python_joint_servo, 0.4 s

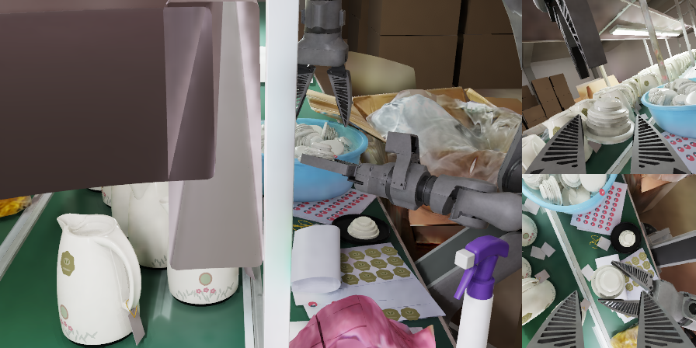R joints 71 -11 -132 -104 -57 60 -14, 390 -42 317, -1 0 -100, -93 37 1, 97. L joints 109 22 16 -120 15 -18 -11, 389 -41 223, 74 -67 -1, -63 -69 -35, 87. Camera 577 1222 714, -5 -92 -38, -100 5 0
right.servo_j([1.232, -0.190, -2.298, -1.824, -0.989, 1.043, -0.242])
right.gripper.move(0.097)
left.servo_j([1.906, 0.387, 0.276, -2.094, 0.253, -0.316, -0.199])
left.gripper.move(0.087)

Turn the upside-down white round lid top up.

right.servo_j([1.295, -0.095, -2.430, -1.751, -0.557, 1.018, -0.009])
right.gripper.move(0.099)
left.servo_j([1.886, 0.451, 0.272, -2.125, 1.064, -0.328, 0.100])
left.gripper.move(0.054)
